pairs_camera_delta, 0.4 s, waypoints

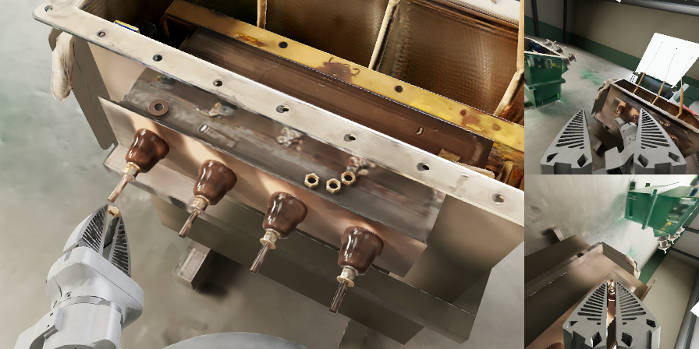R -198 59 706, -12 -51 85, -61 -64 -47, 16. L -289 96 467, 9 -64 77, 95 -19 -26, 119. Camera 1433, 0 -47 -88

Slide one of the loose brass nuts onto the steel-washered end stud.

R: position x=-1 y=+0 z=-1 rotation rx=+0.6 ry=+0.4 rz=-1.1 grip=-4
